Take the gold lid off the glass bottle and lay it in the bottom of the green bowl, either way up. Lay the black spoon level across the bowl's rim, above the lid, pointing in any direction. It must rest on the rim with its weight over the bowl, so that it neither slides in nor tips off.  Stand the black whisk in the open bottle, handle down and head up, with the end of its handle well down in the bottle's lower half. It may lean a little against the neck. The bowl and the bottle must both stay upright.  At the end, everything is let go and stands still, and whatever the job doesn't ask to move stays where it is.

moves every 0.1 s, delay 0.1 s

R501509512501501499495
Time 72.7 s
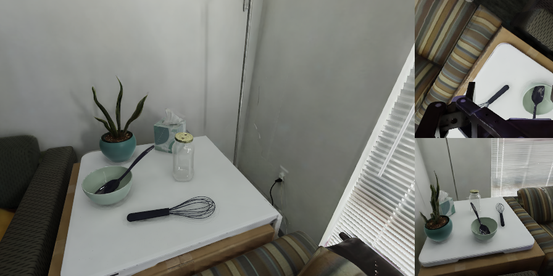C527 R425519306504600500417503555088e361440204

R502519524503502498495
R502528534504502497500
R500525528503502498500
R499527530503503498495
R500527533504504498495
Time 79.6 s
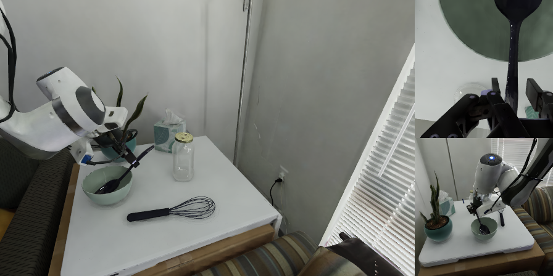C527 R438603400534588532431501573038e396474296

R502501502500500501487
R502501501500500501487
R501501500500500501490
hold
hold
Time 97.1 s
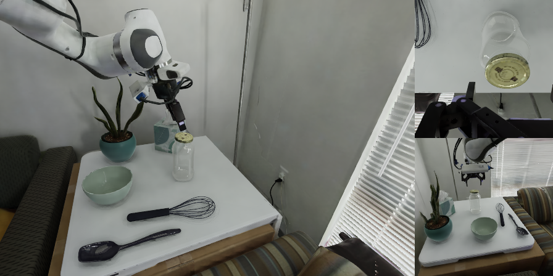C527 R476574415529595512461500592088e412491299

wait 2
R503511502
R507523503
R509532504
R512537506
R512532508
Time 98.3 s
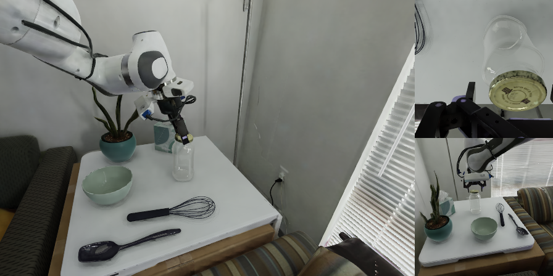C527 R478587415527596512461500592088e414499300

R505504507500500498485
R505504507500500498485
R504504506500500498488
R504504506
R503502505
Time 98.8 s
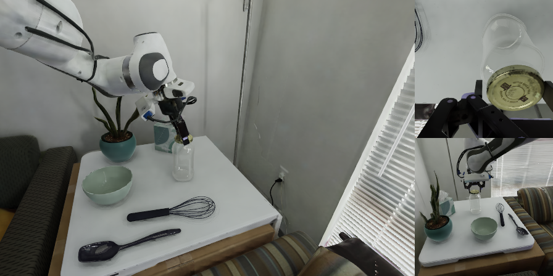C527 R479588416527596512460500592073e414501300

R504497506
R504492505
R503490504
R502492502
R501496500
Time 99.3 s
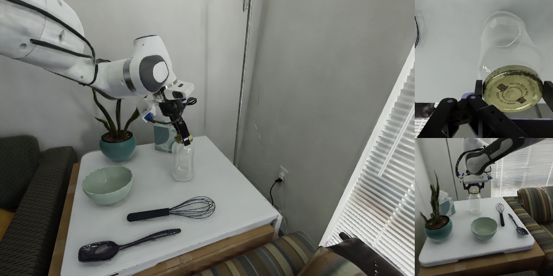C527 R479588417529595512460500592073e413504301

hold
R500502498500500501460
R500502498500500501460
R499502498500500501460
R500501498500500500460
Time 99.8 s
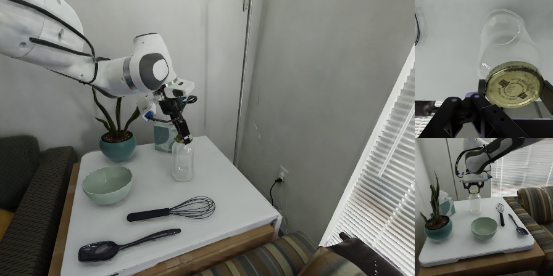C527 R480587417529595512461500592067e413504301

R500501498500500500460
R500501498500500500460
R500501498
R500501498
R500501498
R500501498
R500497498
R500493498
R499480498
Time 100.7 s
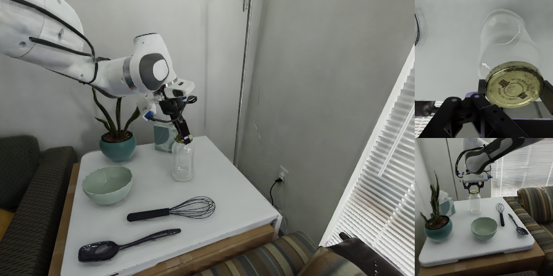C527 R480587417529595512461500592067e413504301

R499468499
R499469500
R498475500
R497485498
R496492498
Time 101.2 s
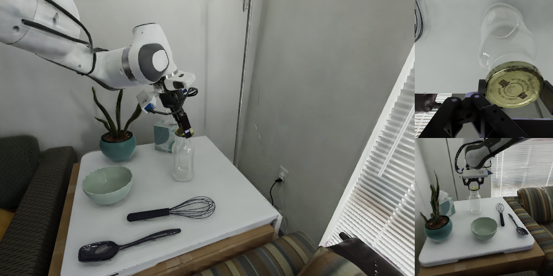C527 R480581418530595513461500592067e413500300

R497494498
R497494499
R497493499
R497494500
R498496500
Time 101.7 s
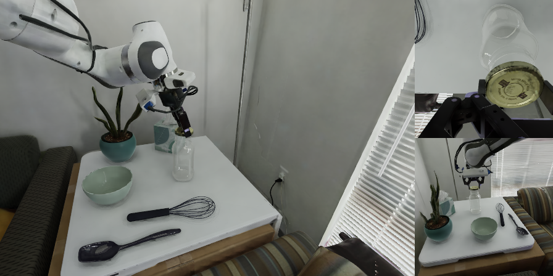C527 R480580417529595512461500592067e413499300

R498499501
R498501501
R498502501
R499501501
hold
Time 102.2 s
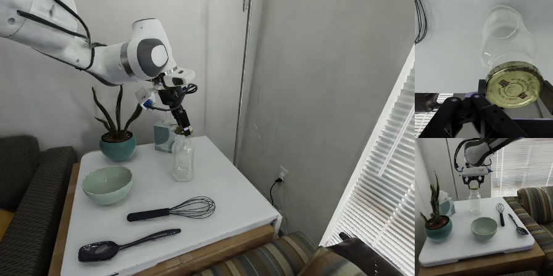C527 R479579417529595512461501592067e413498300

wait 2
R488500494500500502490
R474500486499500503490
R463500480499500504490
R457497475499501504490
R455496471499502505490
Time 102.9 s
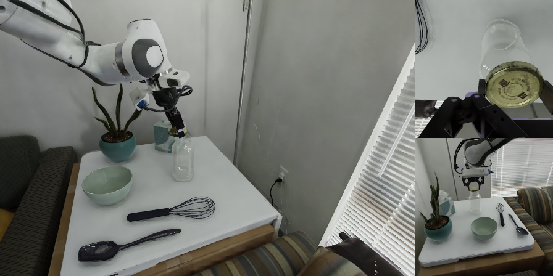C527 R473580414526596510459501591067e411492299

R455496469499503505490
R455496468499503505490
R455497468500503504490
R456497469500503504490
R456497470500503504490
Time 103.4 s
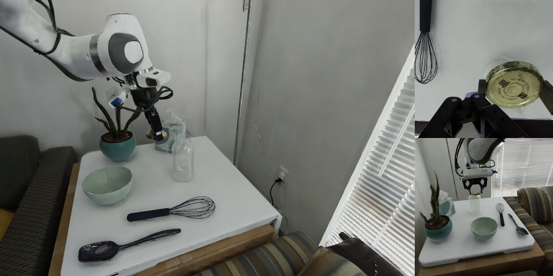C527 R456580405519598507458502591067e407477294

R457497471500503504490
R458496472501503504490
R458498473501503504490
R458500474501503504490
R460502475501504504490
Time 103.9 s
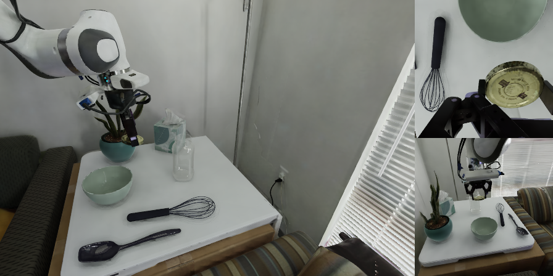C527 R439581395512599503458502591067e403466288

R462510478501504504490
R465517480501504505490
R468521483501503505490
R478530490501503504490
R486536496501503504490
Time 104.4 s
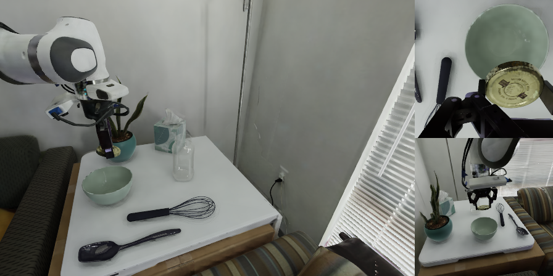C527 R425587385505600500458503591067e400462285

R492539501501504504490
R496545507502504503490
R499549511503503503490
R501545512503503502490
R504543513503503501490
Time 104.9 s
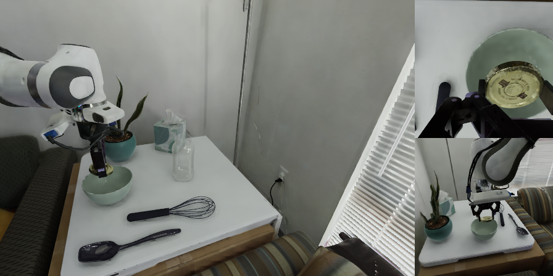C527 R420601381501600497458503591067e401466288

R506538515503503500490
R508533517503503500490
R509528518503503499490
R509524519503503499490
R509520519503502498490
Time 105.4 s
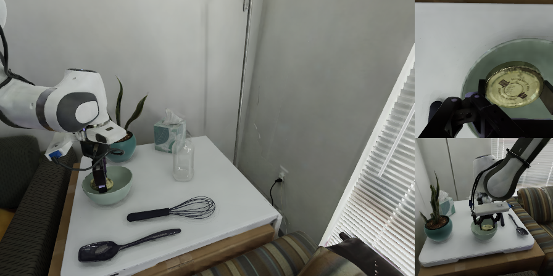C527 R419613380498600497459502591067e404472293

R508517518503502498490
R508516518503502498490
R508512517503502498490
R508512517503502498490
R509513516504502497490
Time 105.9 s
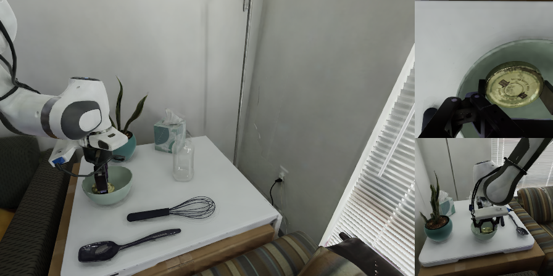C527 R419618380497600497459502591067e404476294

R509512516504502497490
R508511516503502497490
R508510515503502498490
R508508516503502498514
R508506516503502498507
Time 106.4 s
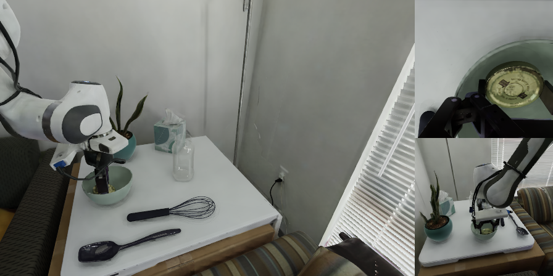C527 R419620380498600497459502591067e404477295

R508505515503502497507
R508505515503502497500
R508505515503502497500
R506505513502502498500
R504505509
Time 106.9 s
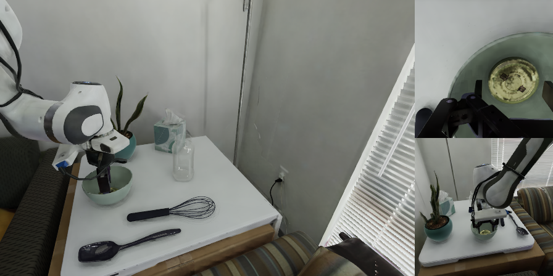C527 R420621382499600499460501591073e404478296

R503503505
R502501502
hold
R501498499
R500498498
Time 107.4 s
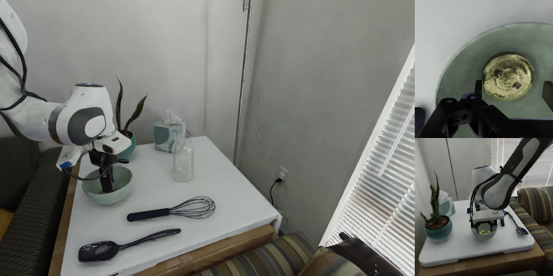C527 R421622385499600500461500592073e404481297

R500499498
R500499498
R500499498
R500499498
R499499498
R499499498
R499499498
R499499498
R499499498
R499499498
R499499498
R499499498
R500499498
R500498498
R500498498
R500498499
hold
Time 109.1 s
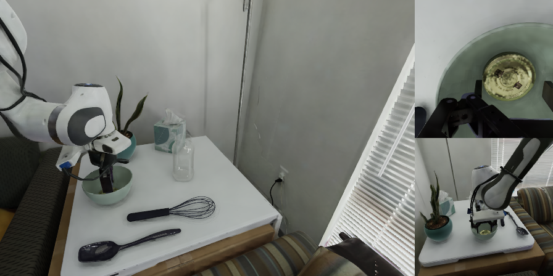C527 R421622384500600500461500592073e404480297

hold
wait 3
R500488499
R500476500
R502454497
R504436494
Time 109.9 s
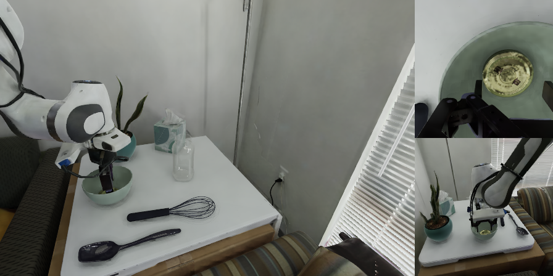C527 R421619385500600500461500592073e404478296

R510440483500500501493
R516452472500500502493
R520467464500499503495
R514482469499498503500
R515490469500498504493
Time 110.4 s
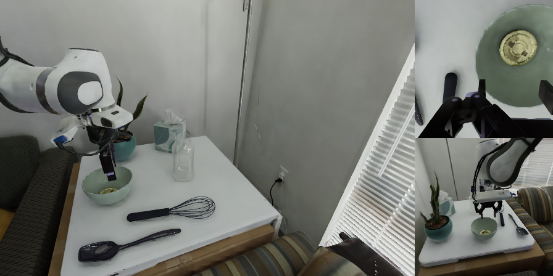C527 R429600378503600499462502593066e403465287

R516494470500497504493
R520494468501497504495
R516495476502497504500
R518496477503497503493
R519498476504497503493
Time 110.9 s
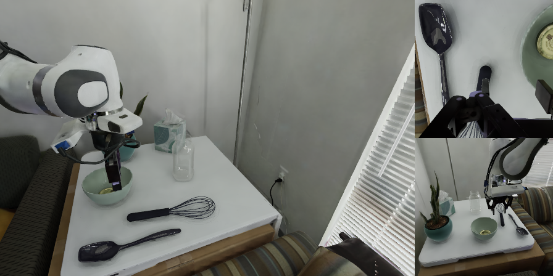C527 R438598365502600496462504592058e406460280

R522500473504497503495
R518501479503498502500
R520505479503498502493
R522510479504498502493
R524513478504497502495
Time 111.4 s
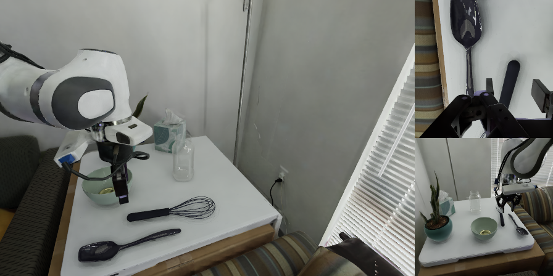C527 R446599354501600496462504592048e409457276

R521512482504497502500
R519513486503497501493
R515514492503498501493
R513515495503498501495
R512515498504497501500
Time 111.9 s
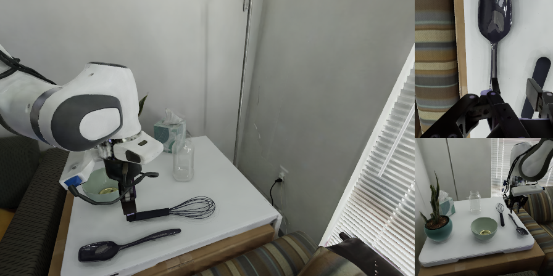C527 R453604345501600496462504592038e412457273

R511515500504497501500
R511514501504497501500
R510512503503498501500
R510511504503498501500
R510511504503498501500
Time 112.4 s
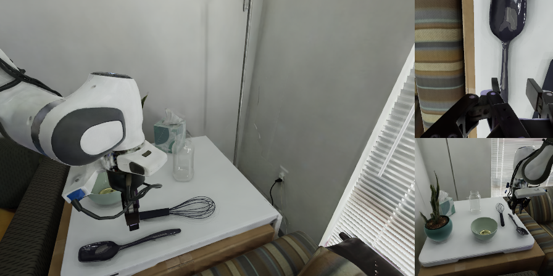C527 R455607341500600497461503592038e414458273

R510511504503497501500
R509510505503497501500
R508508507504498500500
R507507509504498500500
R505506509503498500500
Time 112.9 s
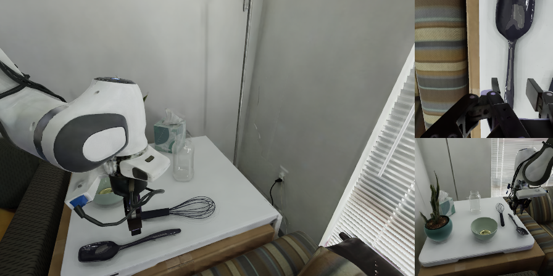C527 R457609340500600497461503592038e415459273

R505505509503498501500
R505505509503498501500
R505505508503498501500
R504504507
R504503505
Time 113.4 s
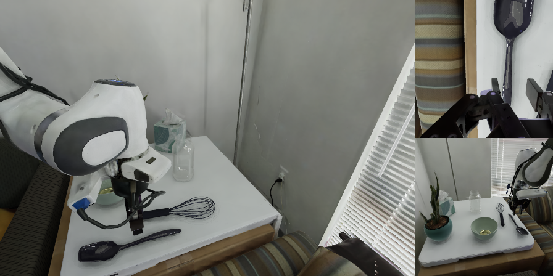C527 R457609341500600499460501592038e416460274

R502501504
R501500502
hold
hold
hold
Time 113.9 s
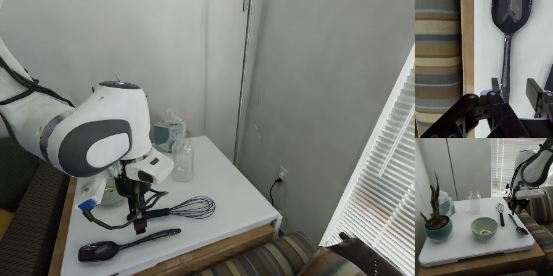C527 R458610342500600500459500591038e417461274

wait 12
R498513499
R498527499
R498537500
R500543502
R503539504
R506532506
R508523507500500497500
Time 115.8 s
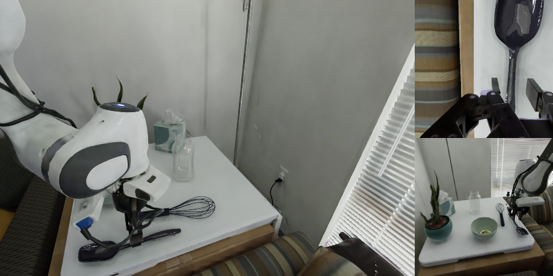C527 R455621340497600499460499591038e420466277

R509516508500500497500
R509510508500500496500
R508507507500500496500
R508506506500500497487
R507506505500500497487
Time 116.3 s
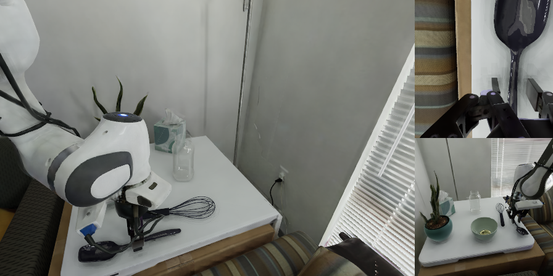C527 R456625341497600499459499591037e421470280

R508506505500500497490
R507506504500500497500
R506505504
R504504503
R502502502
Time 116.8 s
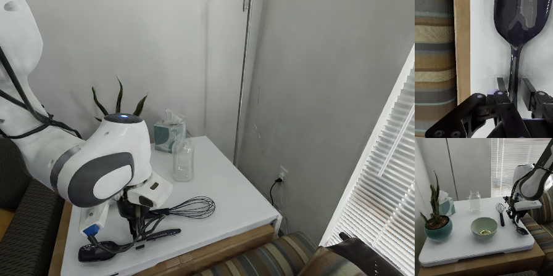C527 R457626342499600499459500591025e421471281

hold
hold
hold
R500499499500500500475
R500499499500500500475
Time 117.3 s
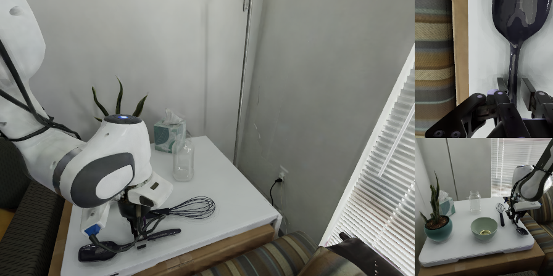C527 R458626342500600499459501591024e420471282

R500499499500500500478
R500499499500500500488
R500499499500500500488
R500499499500500500488
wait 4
R499490499
R499482499
R499464499
R498447497
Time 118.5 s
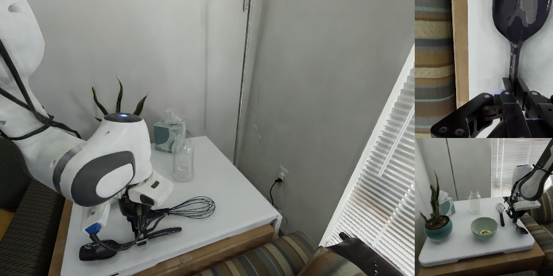C527 R458625343501600500459500591012e420470281

R495435494
R492429493
R489446492499500503490
R488467491499500504490
R487486491499501504490
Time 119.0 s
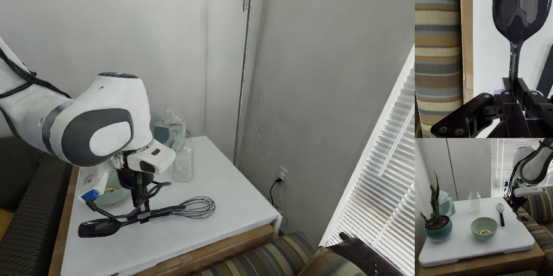C527 R461605344503600500459501591012e414459274

R487497492500500504490
R488500494500500504490
R490499497500500504490
R493497499500500503490
R496496499
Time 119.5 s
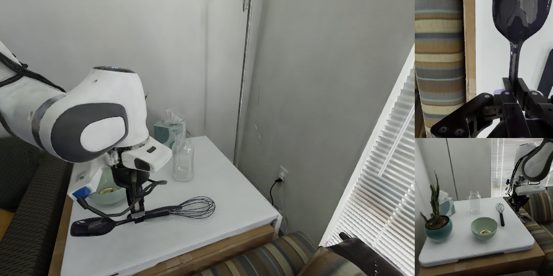C527 R458604342501600500460501592012e413457272

R498496499
R499497499
hold
hold
hold
